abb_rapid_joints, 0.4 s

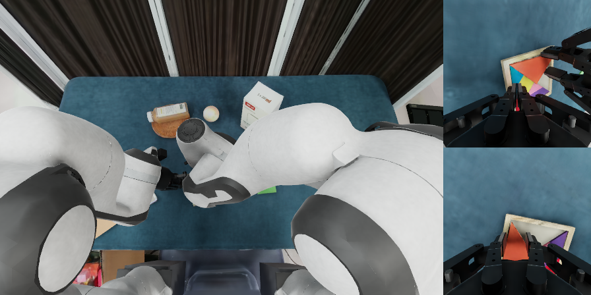R joints 20 22 19 -135 -22 152 69, 383 68 32, 1 -6 -100, -84 -54 3, 30. L joints -6 10 0 -158 -82 143 14, 332 134 29, 2 -60 -80, 20 -78 59, 2. Camera 123 11 856, 40 0 -92, 2 -100 0
T_ROB_R: MoveAbsJ [19.8,22.4,18.6,-134.7,-21.7,152.5,69.0], vmax, fine, tool0;
T_ROB_R: g_MoveTo 29.6;
T_ROB_L: MoveAbsJ [-6.0,10.0,-0.4,-157.7,-81.8,143.4,14.2], vmax, fine, tool0;
T_ROB_L: g_MoveTo 1.7;

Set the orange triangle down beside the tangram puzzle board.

T_ROB_R: MoveAbsJ [18.3,19.7,20.2,-137.1,-19.2,153.1,67.5], vmax, fine, tool0;
T_ROB_R: g_MoveTo 19.6;
T_ROB_L: MoveAbsJ [-6.2,15.9,-0.6,-155.1,-81.8,143.8,15.6], vmax, fine, tool0;
T_ROB_L: g_MoveTo 0.2;
